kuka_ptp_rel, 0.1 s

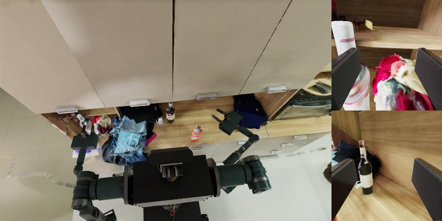R joints -96 101 145 -118 92 101 -75, 438 -359 303, 71 70 -1, 70 -71 1, 56. L joints 102 89 -111 -110 110 -26 -120, 447 518 268, 100 -8 -6, -7 -100 7, 54. Camera -135 19 1393, 50 -3 -86, -10 -99 -2

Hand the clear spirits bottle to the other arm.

R: GRIP(56.3)
L: PTP_REL {A1 1.59, A2 -1.63, A3 -1.95, A4 -1.68, A5 2.18, A6 1.43, A7 -2.93}
L: GRIP(54.1)
